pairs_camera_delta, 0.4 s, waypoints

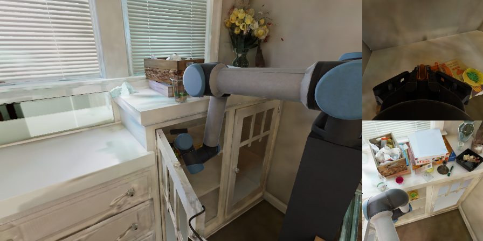R -25 151 1128, -14 19 97, 99 -7 15, 17. Camera 637, 0 -93 -38

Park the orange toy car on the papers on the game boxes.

position x=+5 y=-9 z=-27 rotation rx=-0.1 ry=+0.0 rz=-0.1 grip=-17
